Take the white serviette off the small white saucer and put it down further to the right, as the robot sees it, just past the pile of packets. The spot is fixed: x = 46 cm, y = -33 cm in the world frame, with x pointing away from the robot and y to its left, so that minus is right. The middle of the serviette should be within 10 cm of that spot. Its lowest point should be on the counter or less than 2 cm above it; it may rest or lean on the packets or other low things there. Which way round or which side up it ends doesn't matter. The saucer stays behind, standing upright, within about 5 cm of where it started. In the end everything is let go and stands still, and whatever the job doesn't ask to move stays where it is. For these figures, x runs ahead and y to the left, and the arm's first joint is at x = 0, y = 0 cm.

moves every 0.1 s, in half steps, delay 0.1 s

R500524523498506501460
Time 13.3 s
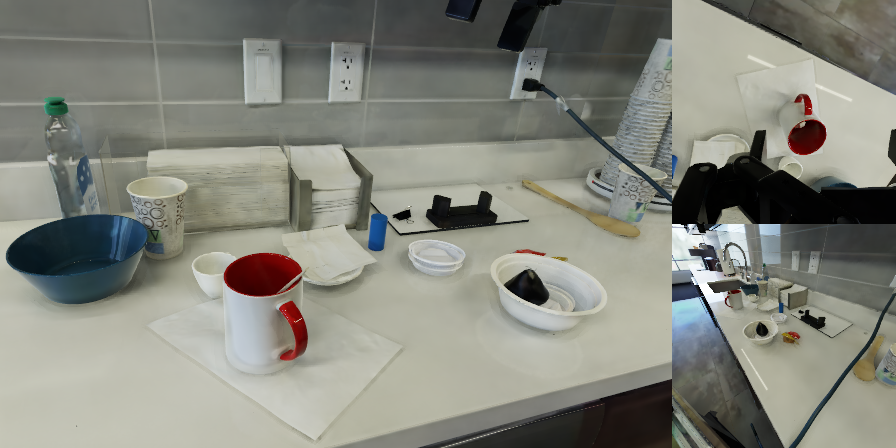C527 R529512348477597488432476431084e640447282

R496548546496510501460
R495582580495518504460
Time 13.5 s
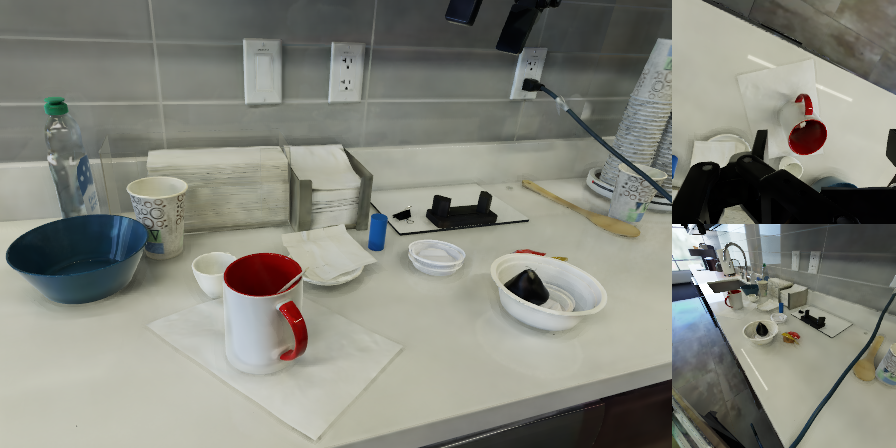C527 R529513349477597489431476432077e639447282

R493608604493522504462
R493622616491524505472
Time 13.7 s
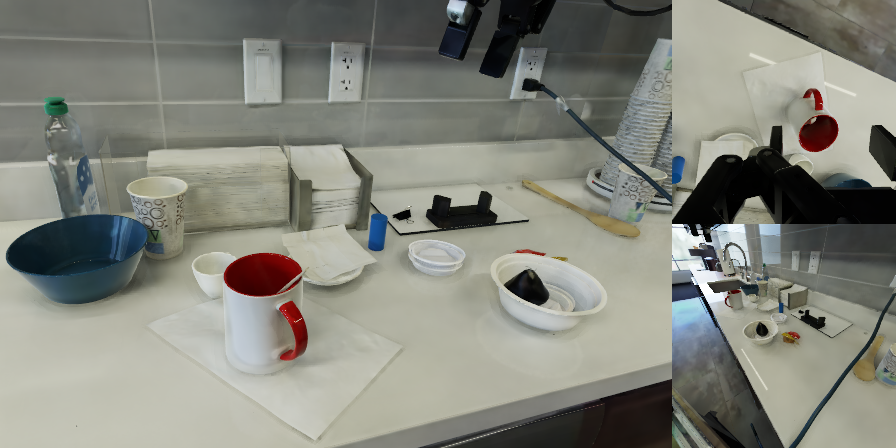C527 R529519354476597489428475435058e637446285

R489624618489524506482
R487622618489524506491
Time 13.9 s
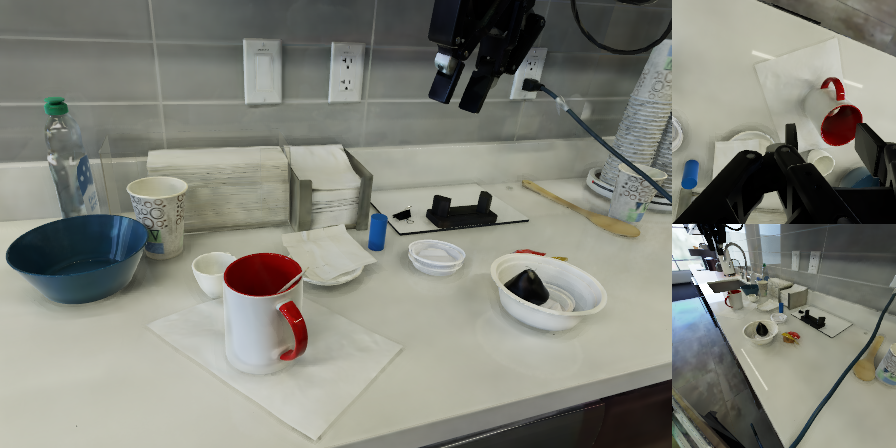C527 R529528363475596489424474441039e633446289

R486620619490524508500
R484618620490524508500
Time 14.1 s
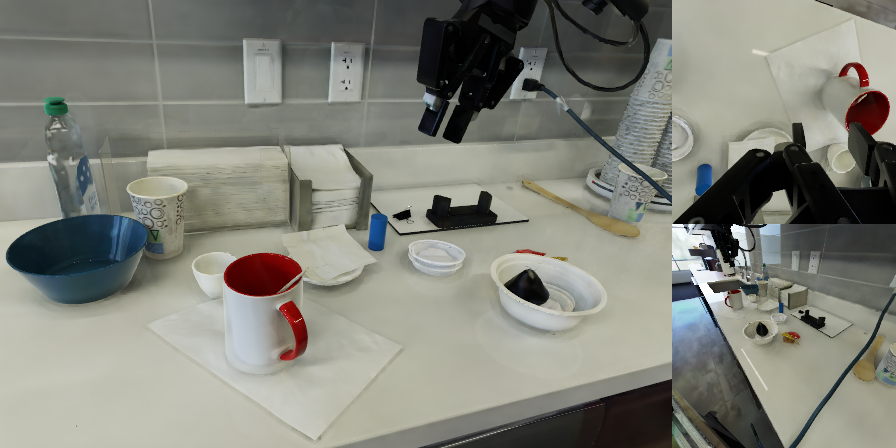C527 R529538372474596489420472447034e628446295

R482616620490524508500
R479614625492524507500
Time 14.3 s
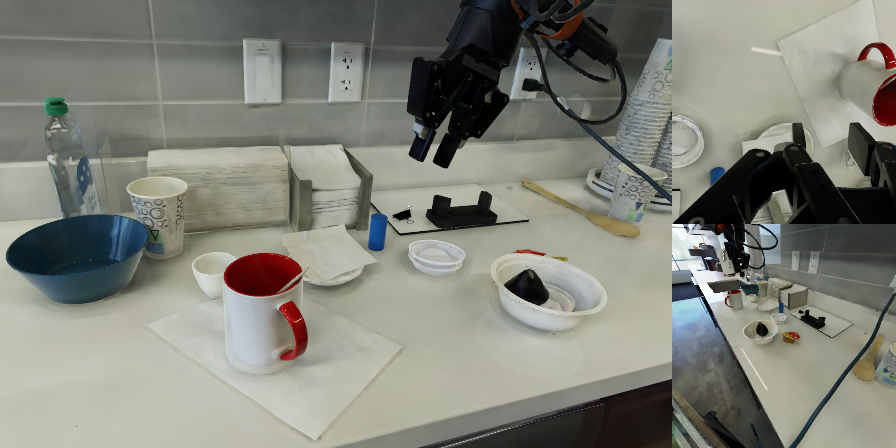C527 R529547380472595488417470453034e622446301

R476614629492524507500
R476606622492522507500
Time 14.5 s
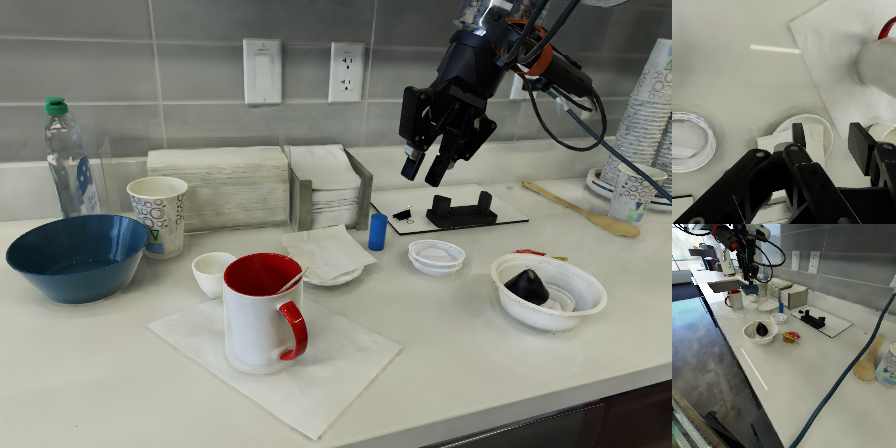C527 R529556388470595488415468459034e617448308

R476598616494520506500
R477580599494516506500
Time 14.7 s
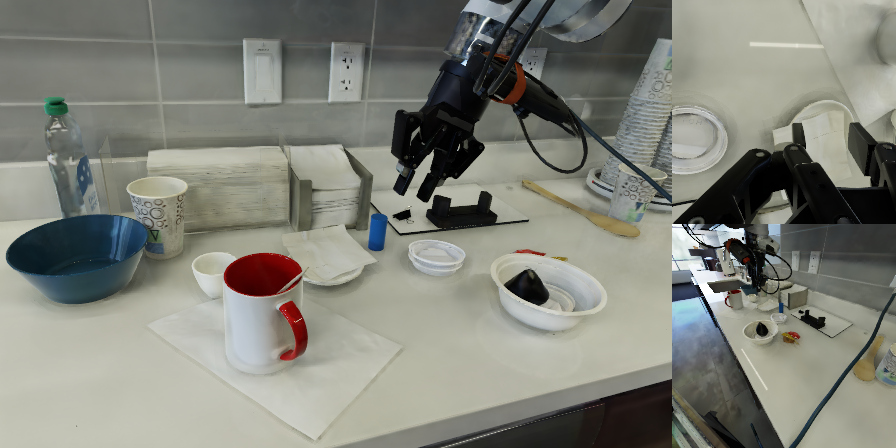C527 R528565396468594488413466465034e611451315

R478564586496514506500
R480536560498508505500
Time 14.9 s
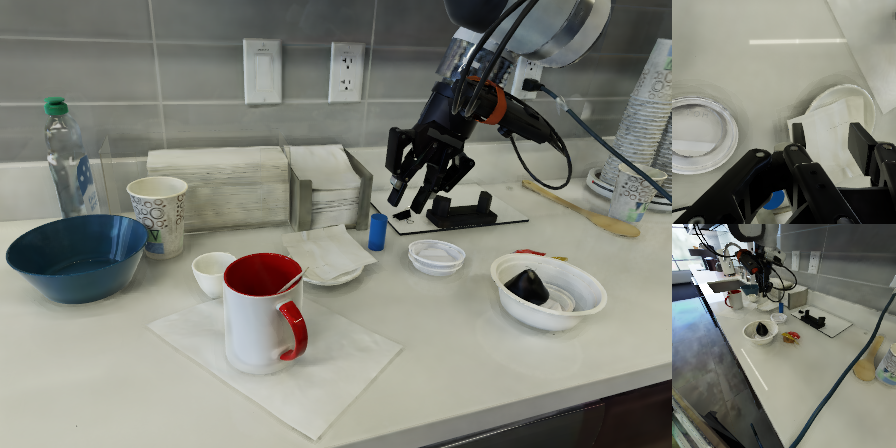C527 R528572402467594488411465470034e607454321

R482514540499504504500
R485498524
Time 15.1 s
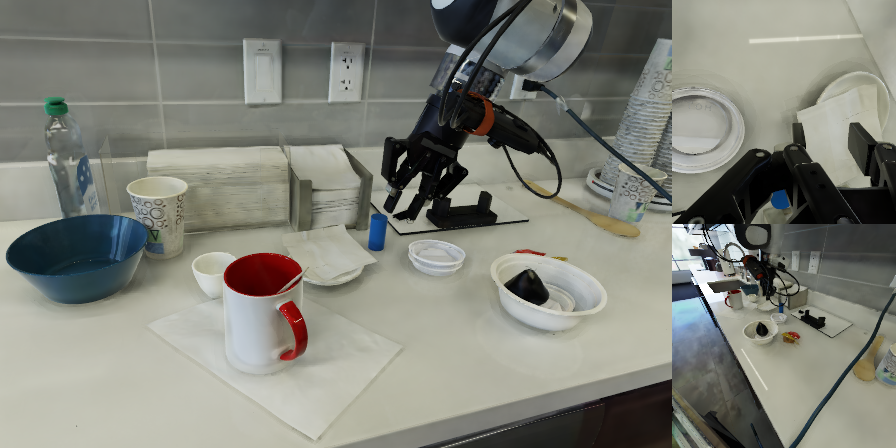C527 R527576406467594488410465472034e604456325

R486490515
R489488512
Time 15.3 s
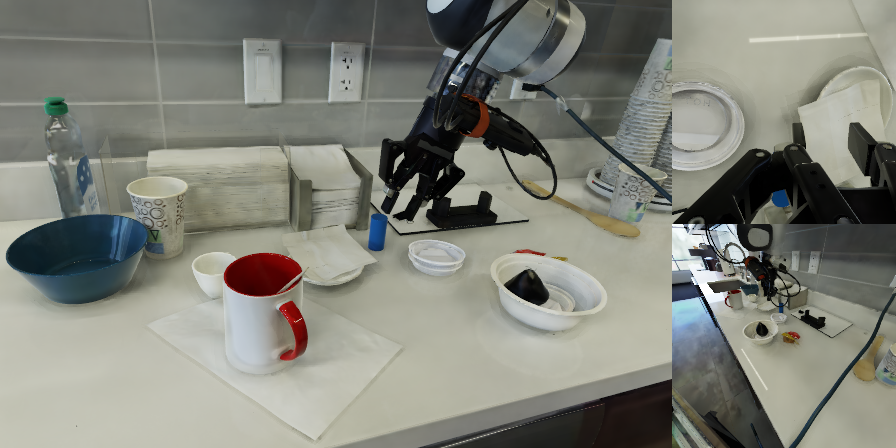C527 R527576407467594488410465472034e604457326

R491490510
R494494506
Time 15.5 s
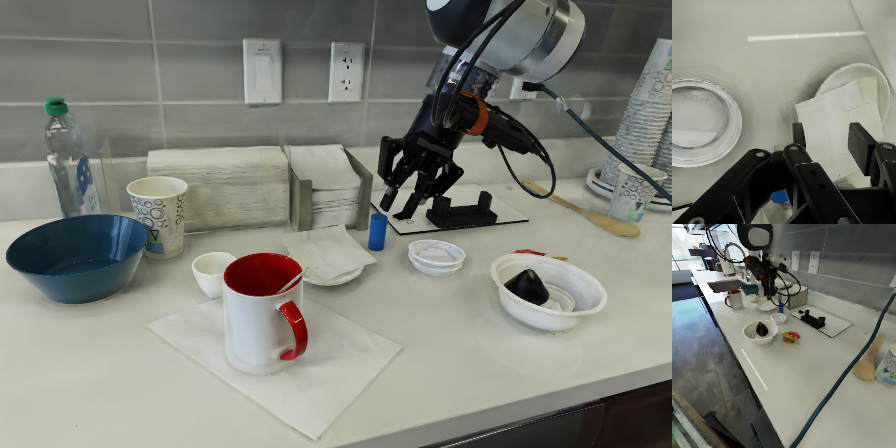C527 R526576407466593489411464473034e604457326

R497498503
hold
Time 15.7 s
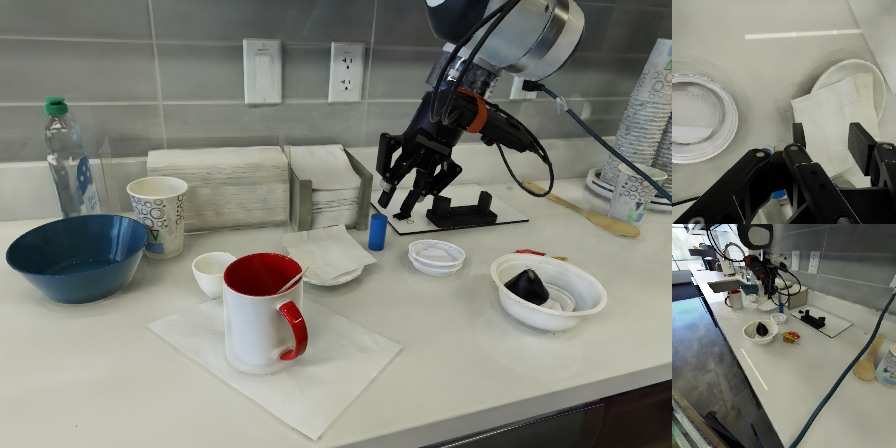C527 R525575408465593489411464473034e604457326

hold
hold
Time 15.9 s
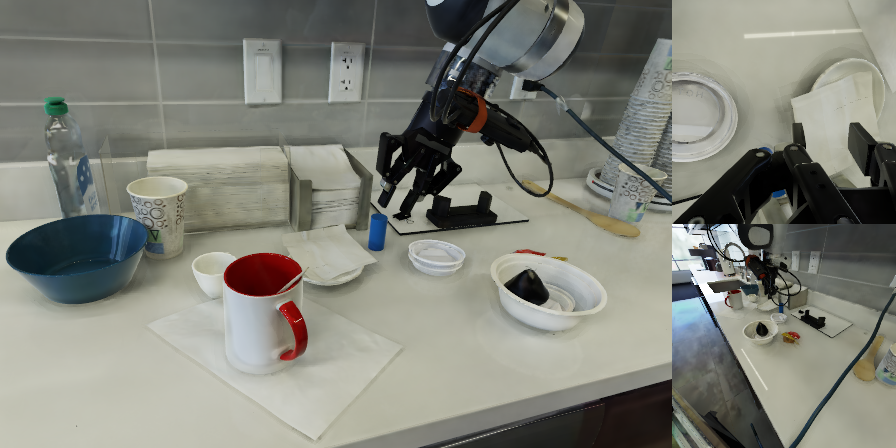C527 R525575408465593489411463473034e603457326

hold
hold
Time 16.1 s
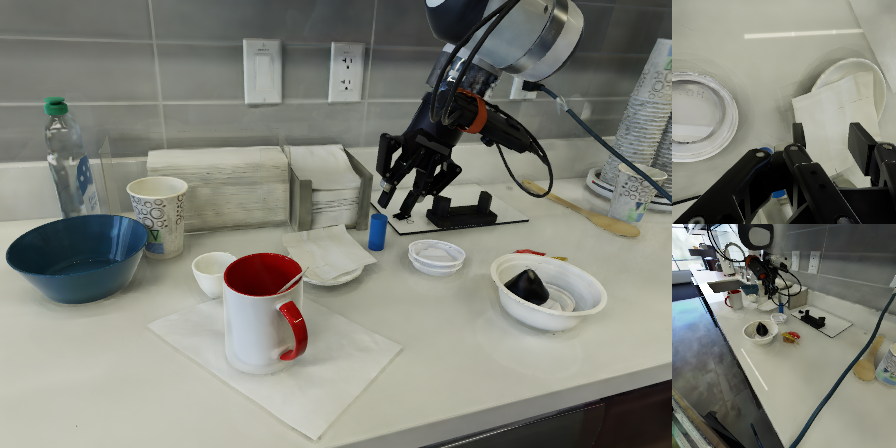C527 R525575408465593489411463473034e603457326

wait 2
R496528499497500510500
R492558503493500522500
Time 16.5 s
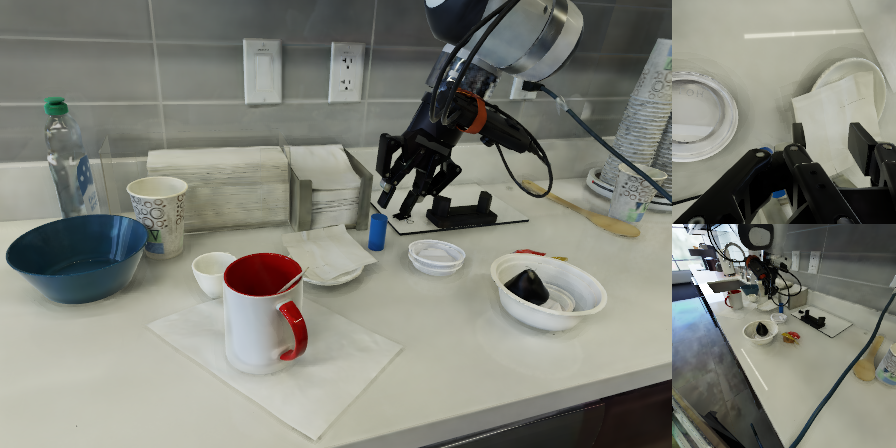C527 R525575408464593489411463473034e603458327

R491590503491498529500
R492612509490498533500
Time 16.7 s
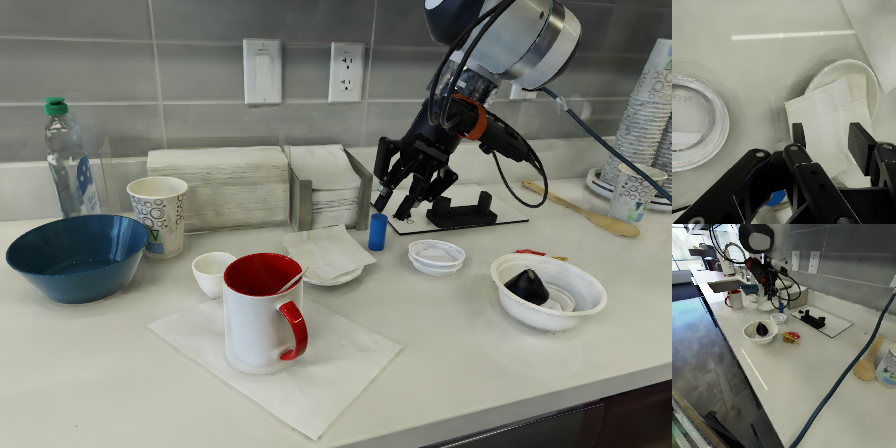C527 R524578408459590486414456473034e602459329

R486606509494500525500
R478590510498500520500
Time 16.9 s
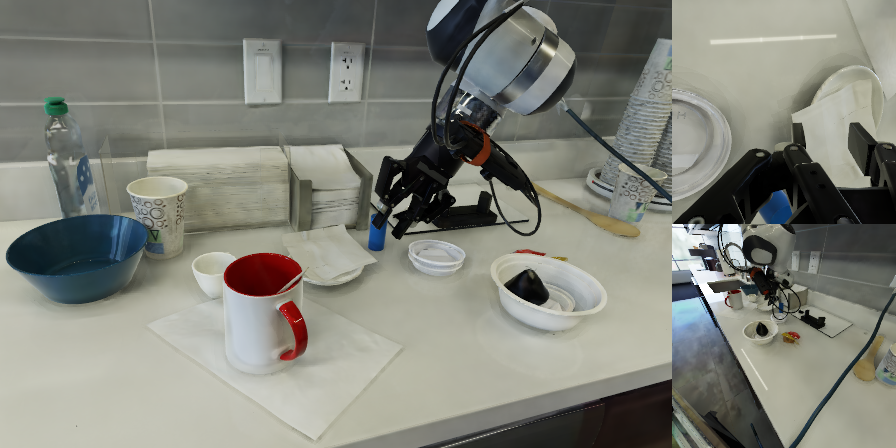C527 R524586407451586482418448474034e601462333

R471560508501502510500
R466538505504502505500
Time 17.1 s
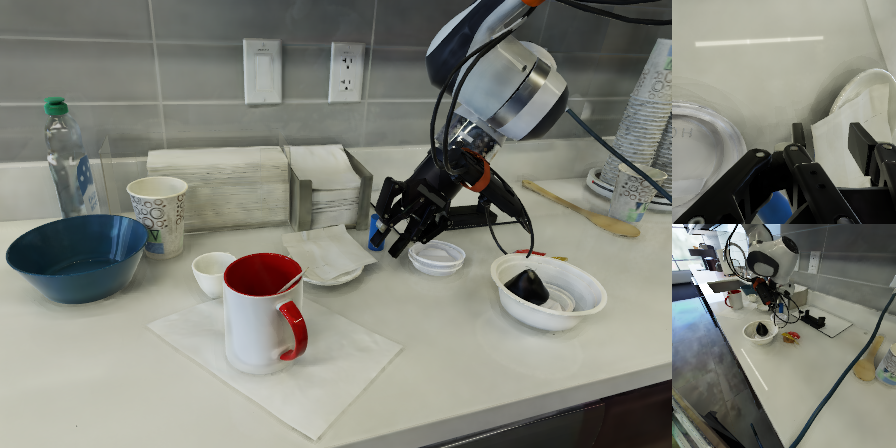C527 R523594407447583480421444475034e600466338

R470518504
R476508504
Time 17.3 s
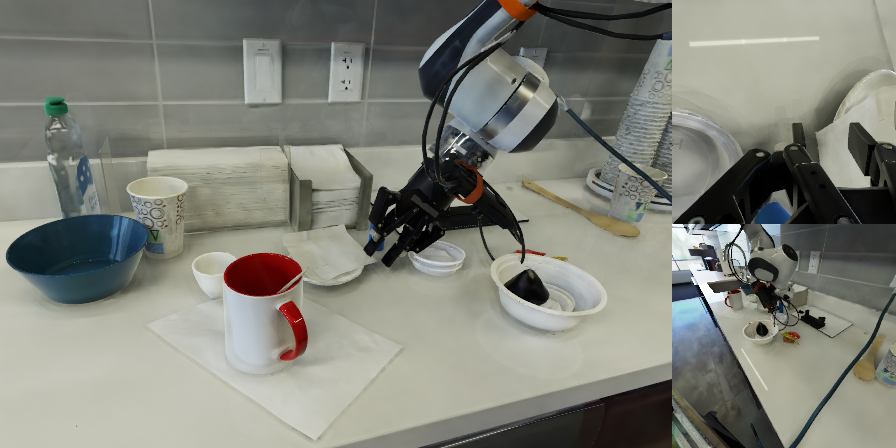C527 R520597407446582480422443475034e599468340

R487504506
R494504506
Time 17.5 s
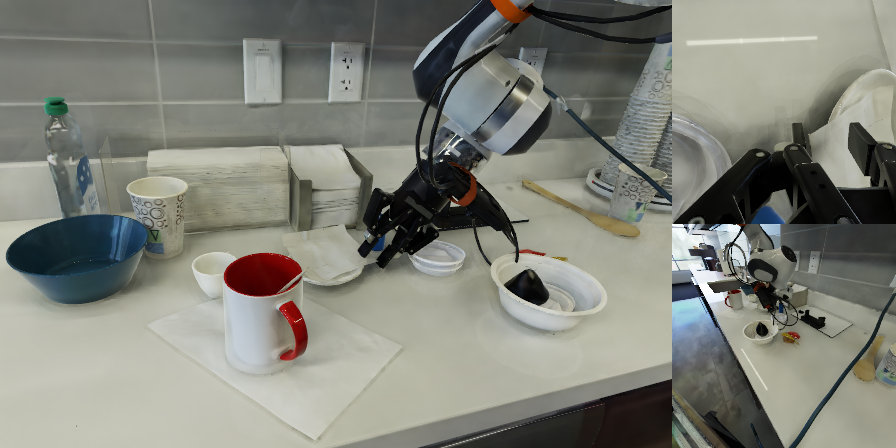C527 R519597407446582480422442475034e598468340

R498506507
R500506506
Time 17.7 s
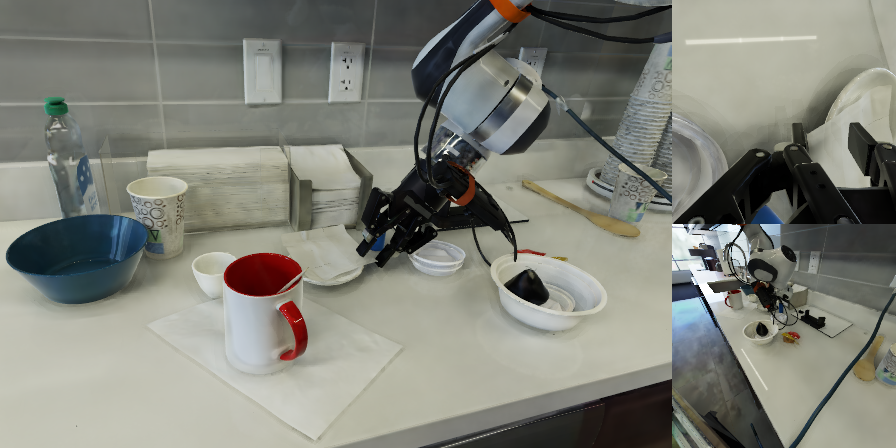C527 R518597407446582480423442474034e598468340

R499506504
R499506504
R499504503
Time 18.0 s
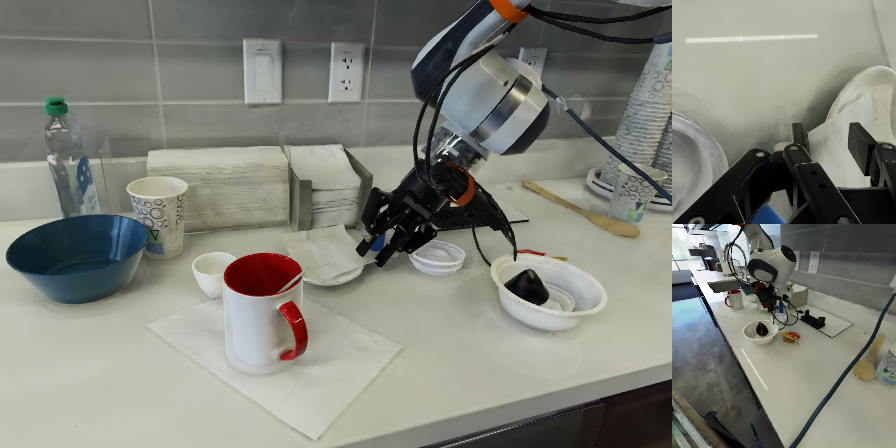C527 R518597407446582481422443474034e598469340

hold
R504502499
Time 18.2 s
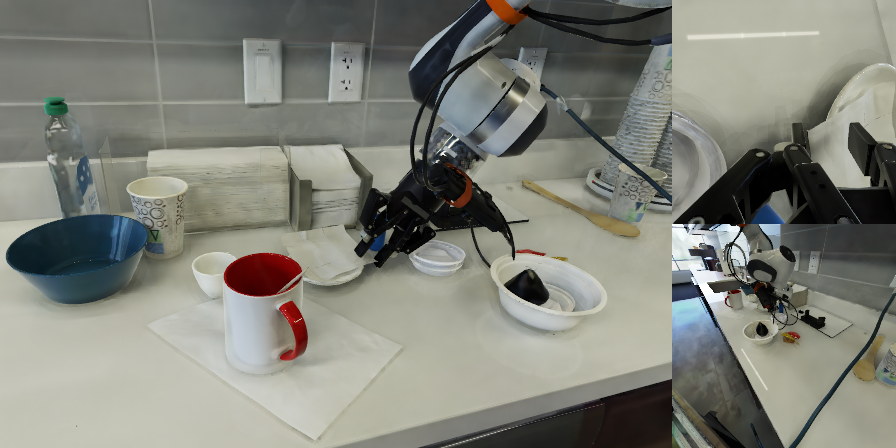C527 R517597408446582482422443474034e598469340

R506500498
R506500498
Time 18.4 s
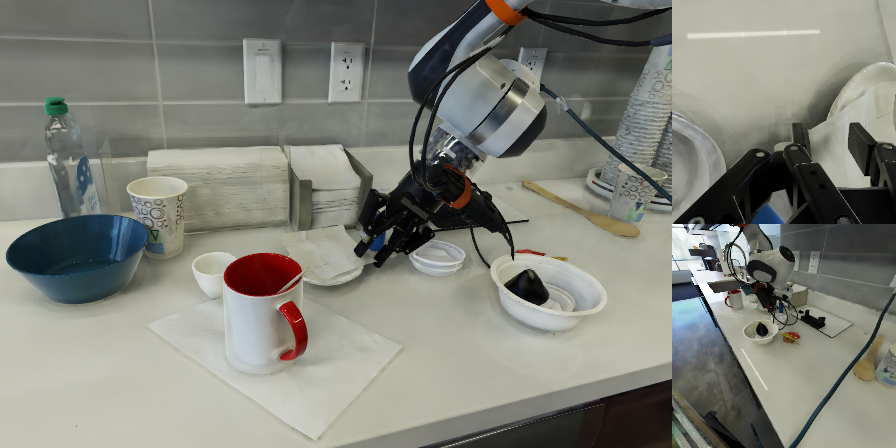C527 R517598408446582483422443474034e598469340

R505500496
R502498495
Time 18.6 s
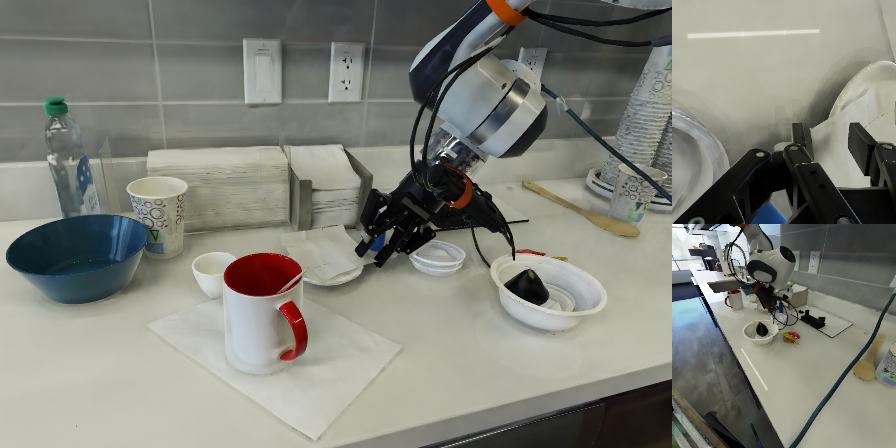C527 R518598408446582483422443474034e598469341

R501498496
R501498496
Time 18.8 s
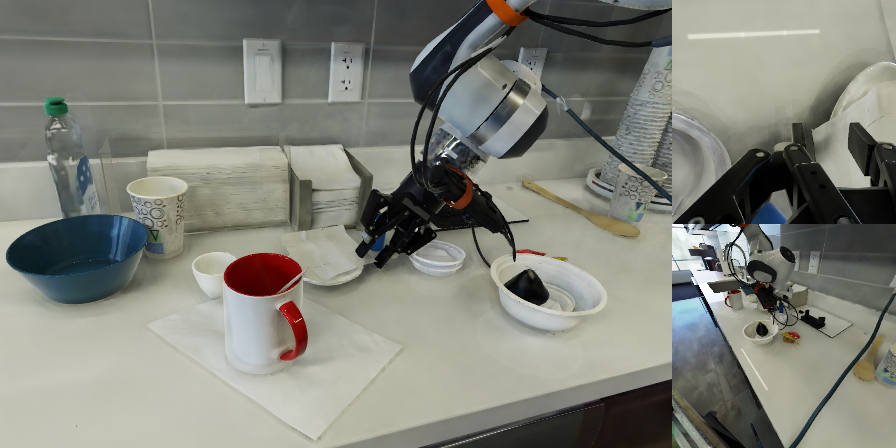C527 R518598408446582482422443475034e598469341

R501496497
R502496499
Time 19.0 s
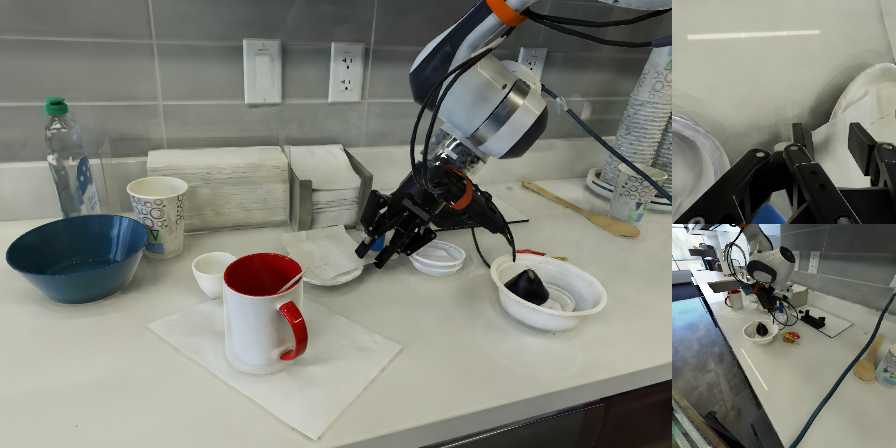C527 R518598408446582482422443475034e598469341

R502496499
R502496499
R502496499
R502496499
R502496499
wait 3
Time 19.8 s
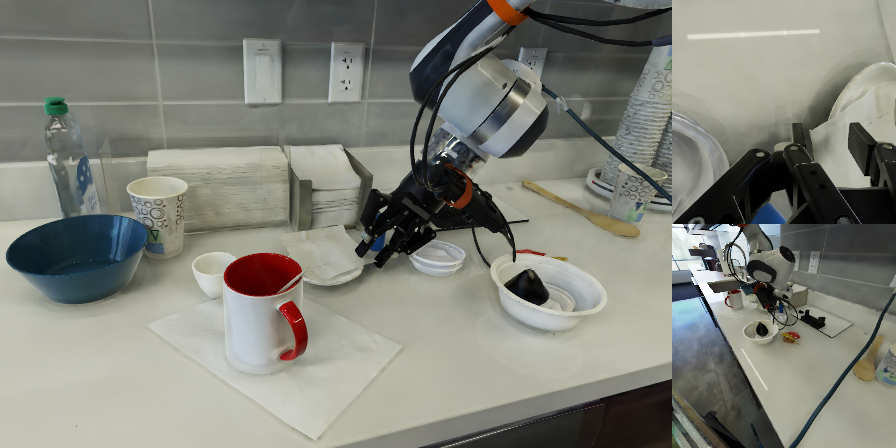C527 R518597408446582483422443475034e598469340

hold
hold
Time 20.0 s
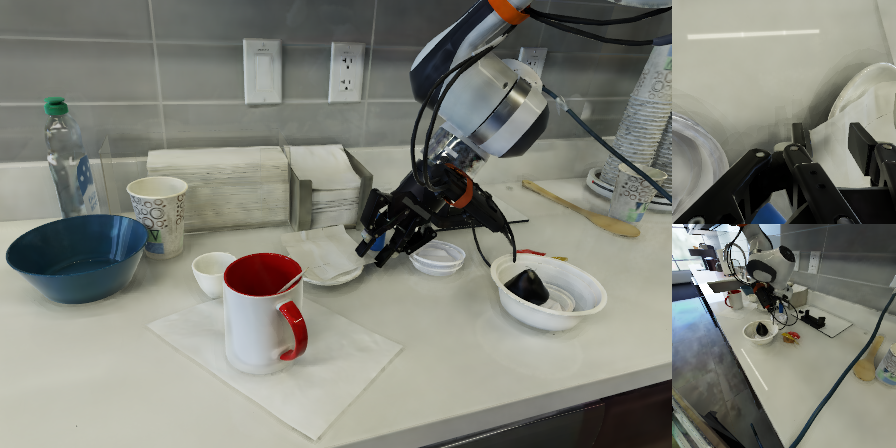C527 R518597408446582483422443475034e598468340

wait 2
R500500500500500500466
R500500500500500500466
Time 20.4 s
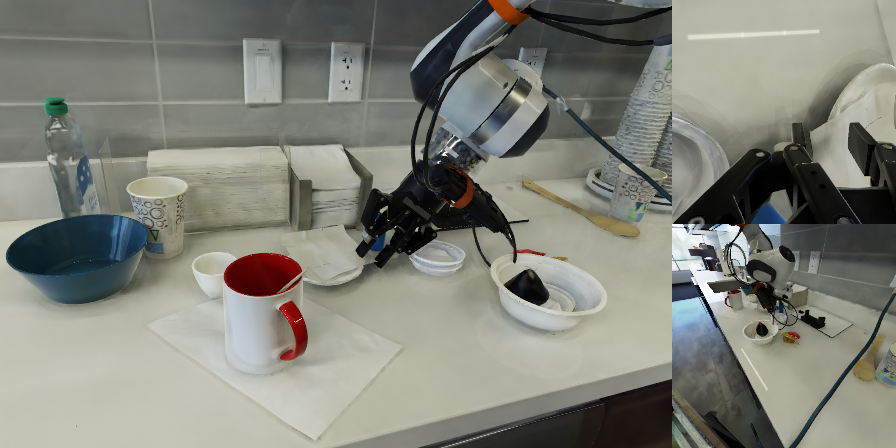C527 R518597407446582483422443475033e598468340

R500500500500500500468
R500500500500500500478
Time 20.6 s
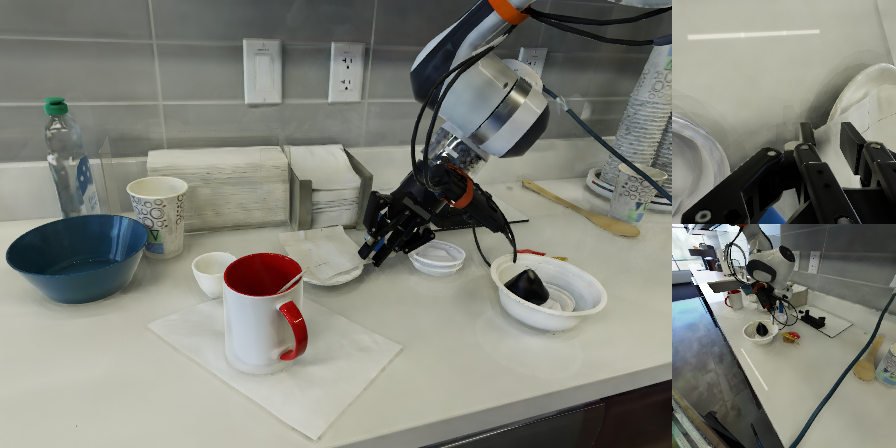C527 R518597407446582483422443475018e598468340

R500500500500500500487
R500500500500500500489
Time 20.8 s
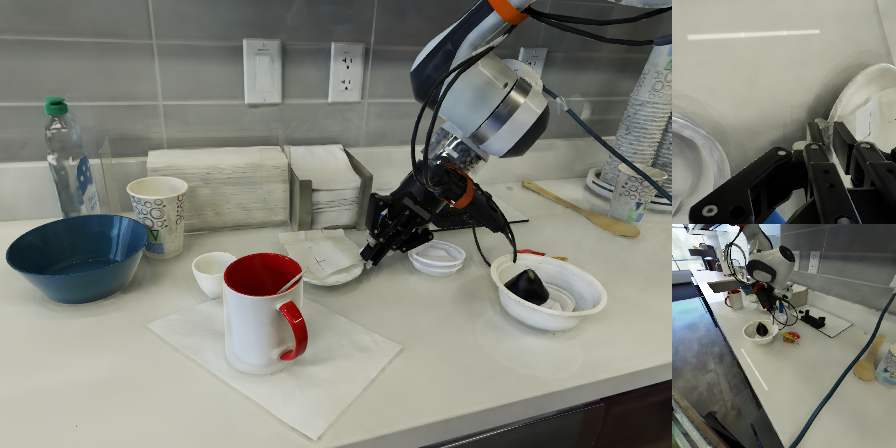C527 R518597407446582483422443475012e598468340

R502490499500500500489
R501480497500500500489
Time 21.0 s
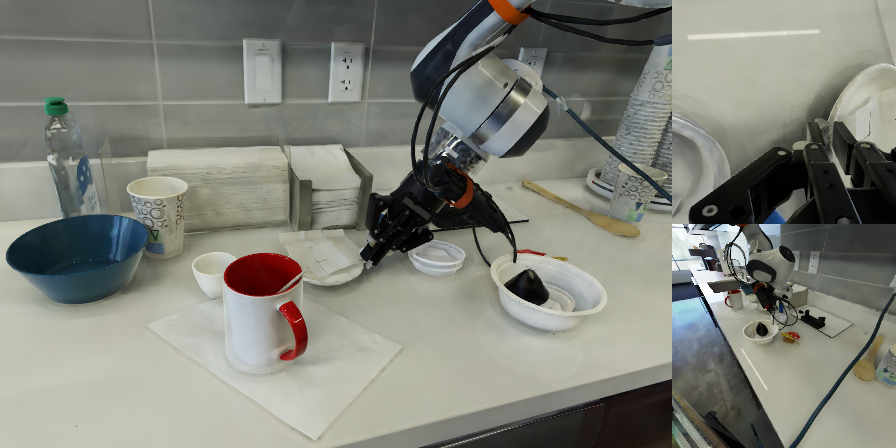C527 R518597407446582483422443475012e598468340

R504452494
R507430489
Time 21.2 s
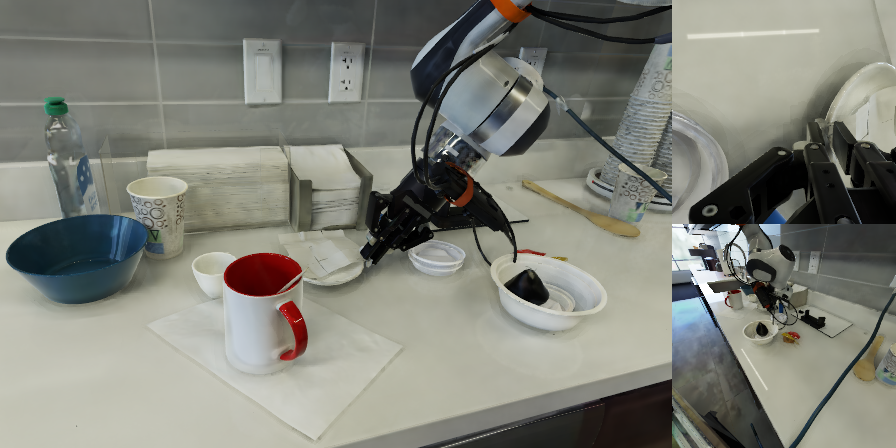C527 R518596408445582483422443475012e598468340

R511398482
R514374474
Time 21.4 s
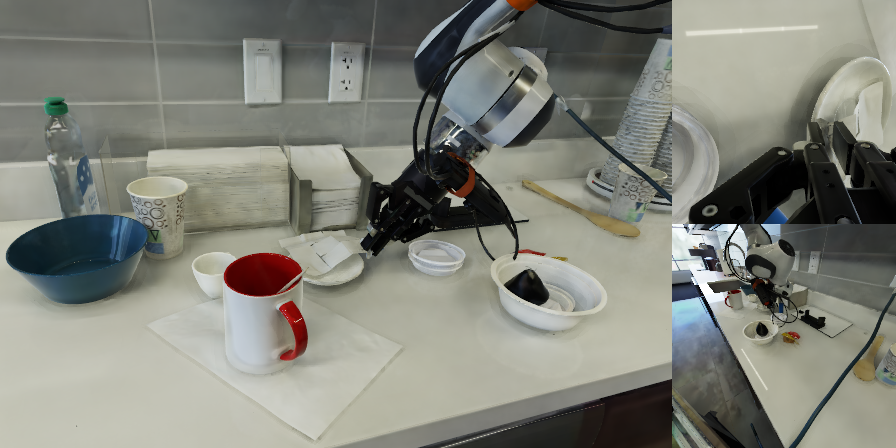C527 R518591408445582484422443475012e600466337

R517362469
R520360466497496497490
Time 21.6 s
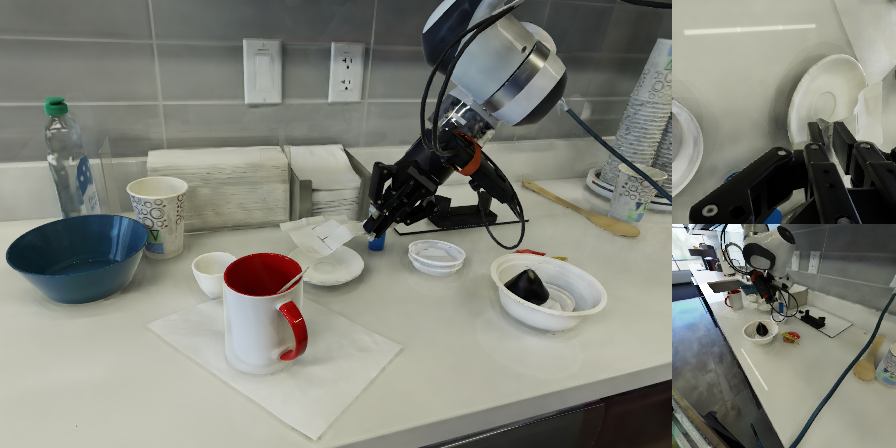C527 R518582408445582485422443475012e602462333

R519386468497496497490
R518410471497496497490
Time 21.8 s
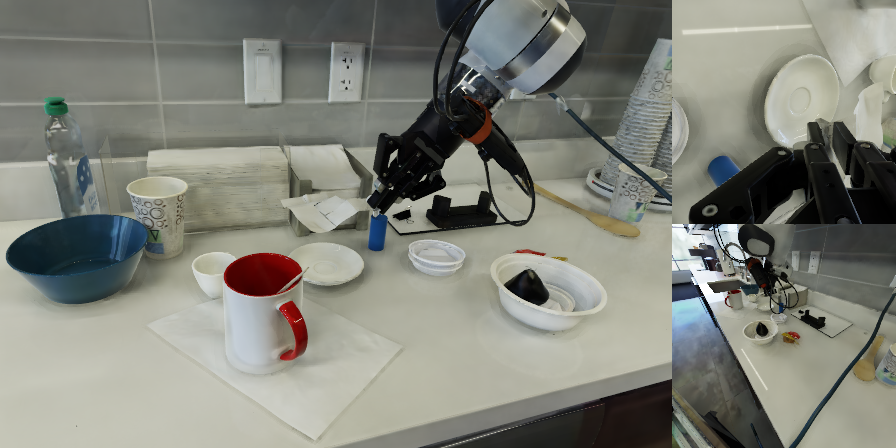C527 R519572407445582485422443475012e606457328

R513452477497496497490
R511482482497496497490
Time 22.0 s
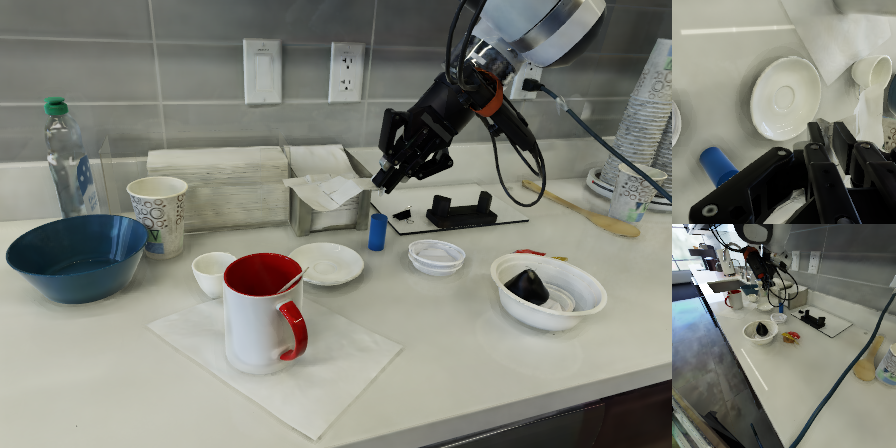C527 R520564405444582485422442475011e608455324

R508502487494496496490
R505508490494496496490
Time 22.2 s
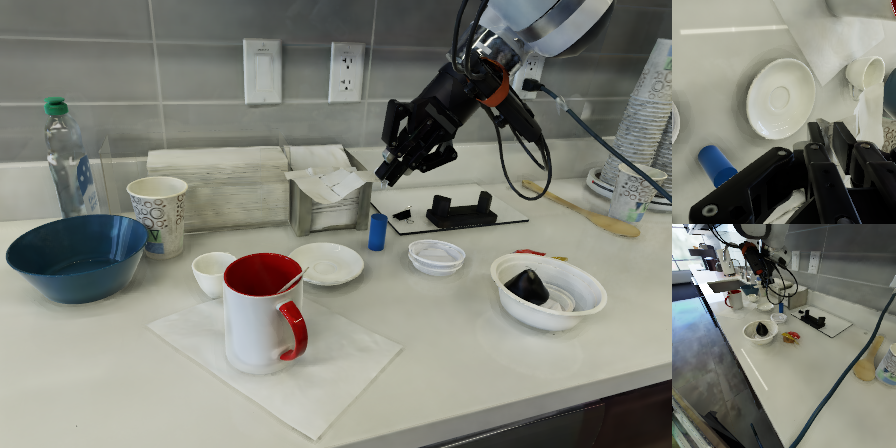C527 R520562404444582485422442475011e610454323

R504508492497496497490
R502506495497494497490
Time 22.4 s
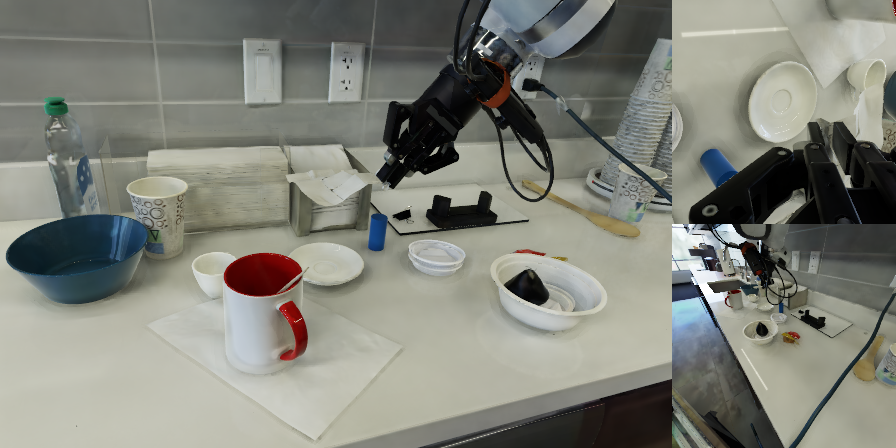C527 R521562404445582484422443476011e610454323

R501504497
hold
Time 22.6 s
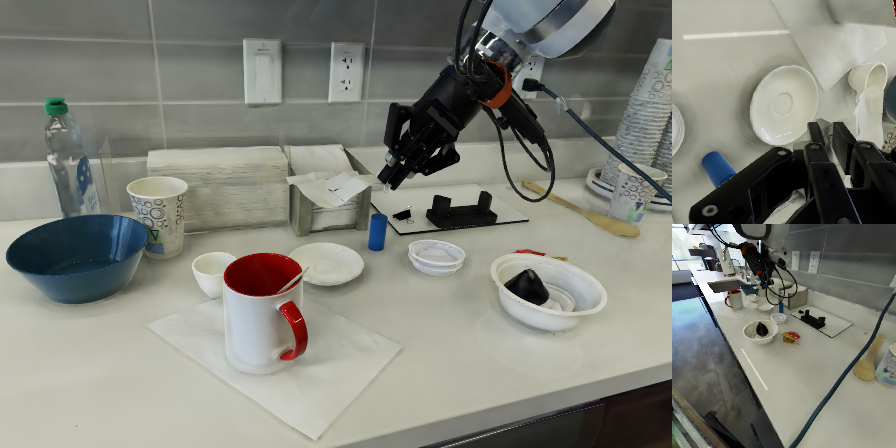C527 R521563403446582483422443475011e610454322

R495500504
R494500506
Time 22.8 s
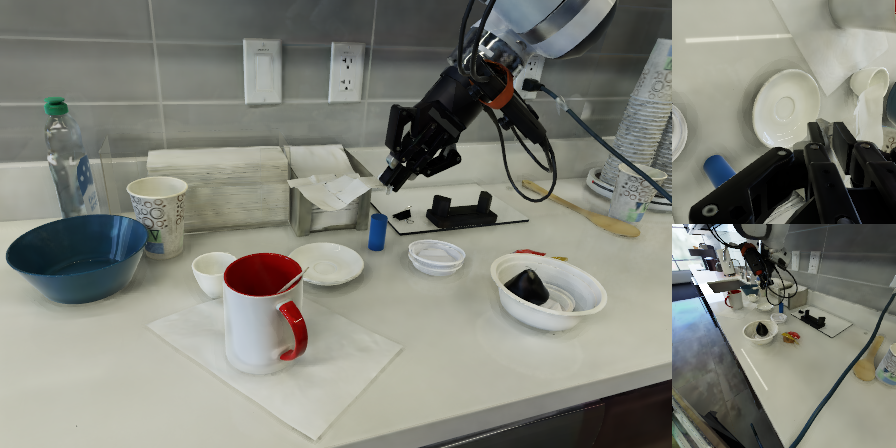C527 R522563402446582482422443475011e610454322

R494500506
R494500506
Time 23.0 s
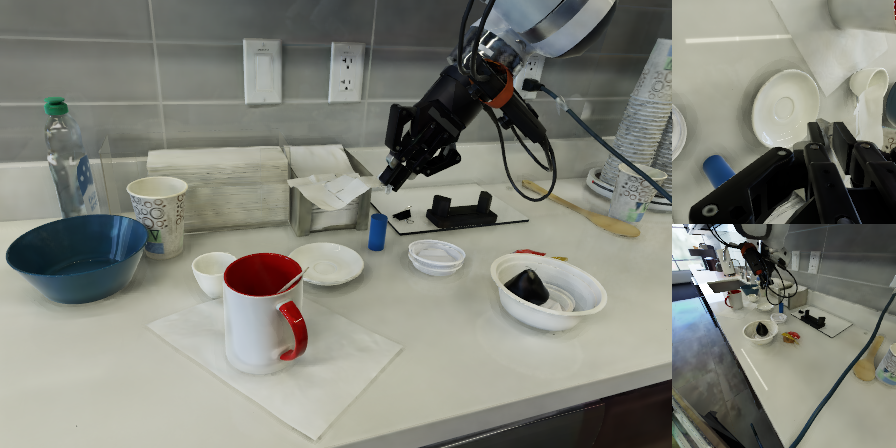C527 R521563402446582482422443475011e610454323

R496502506
R498504505
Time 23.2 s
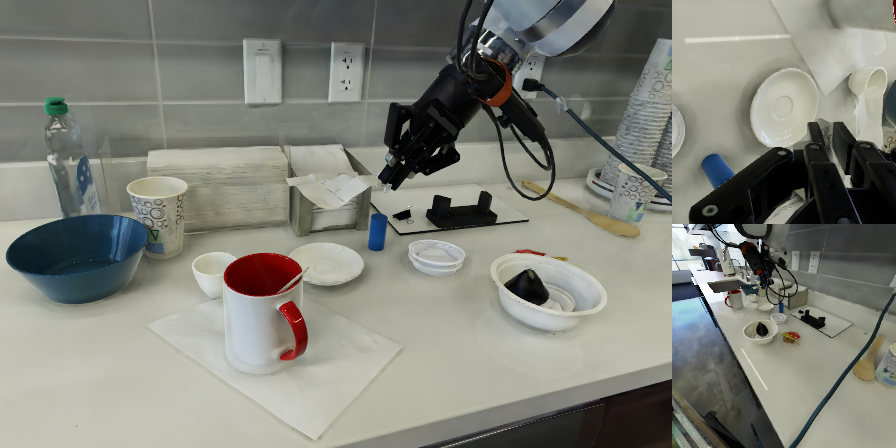C527 R521563403446582482422443474011e609454323

R499504503
hold
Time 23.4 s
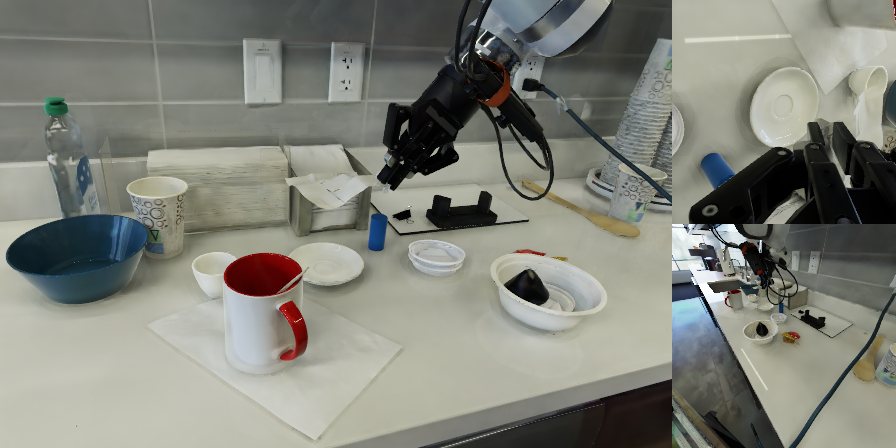C527 R521563403446582482422443475011e609454323

hold
hold
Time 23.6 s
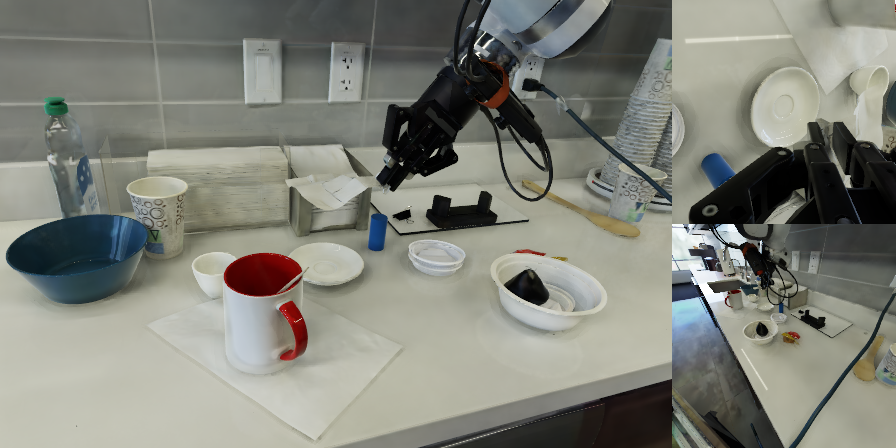C527 R521563403446582482422443475011e609454323

hold
R534498514500514500490
R567498528499526498490
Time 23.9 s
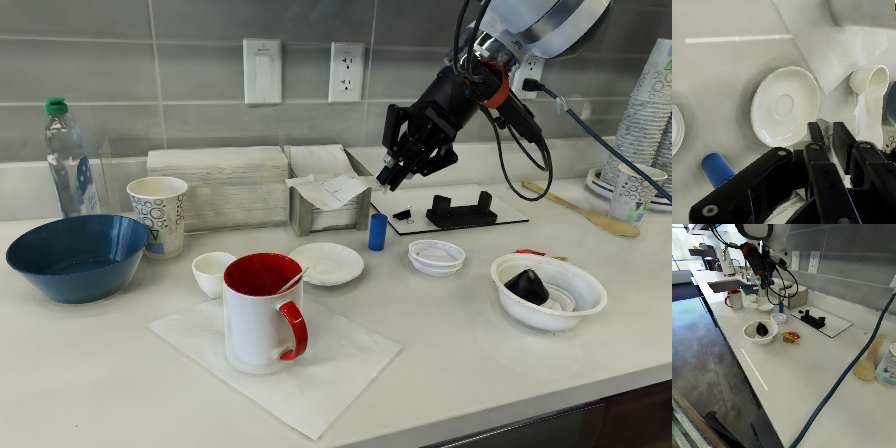C527 R521563404446582482422443475011e609454324

R613500546501544496490
R650500555500558494490
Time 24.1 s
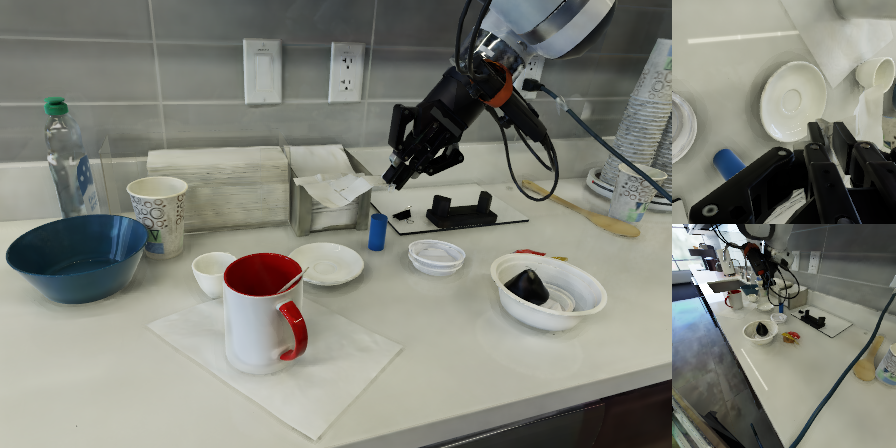C527 R525564407446583484420444480011e610454324

R670500554502566493490
R677498550502568495490
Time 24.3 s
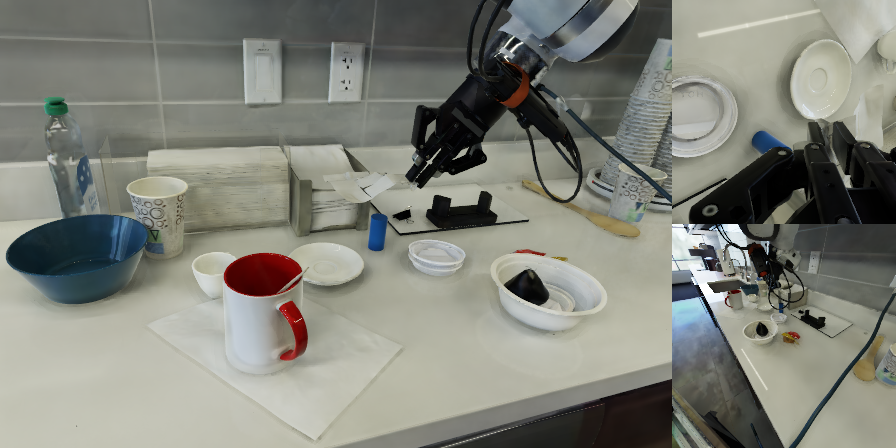C527 R535565413447584491416446492011e612453323

R676500546502568495490
R675502542501570496490
